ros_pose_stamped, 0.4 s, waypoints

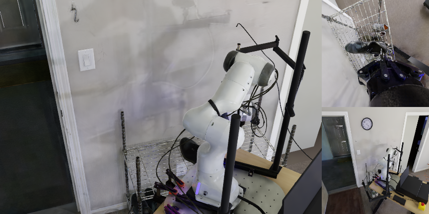R 108 -549 -120, 2 -6 -100, -55 83 -7, 6. Camera -508 1083 1397, 45 -65 -61, -82 -57 0
pose: {position: {x: 0.1082, y: -0.5488, z: -0.1205}, orientation: {x: -0.290, y: 0.956, z: -0.034, w: 0.003}}
gripper: {position: 0.0057}

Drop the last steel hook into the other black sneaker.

pose: {position: {x: 0.1243, y: -0.5501, z: -0.1153}, orientation: {x: -0.293, y: 0.955, z: -0.038, w: 0.012}}
gripper: {position: 0.0003}
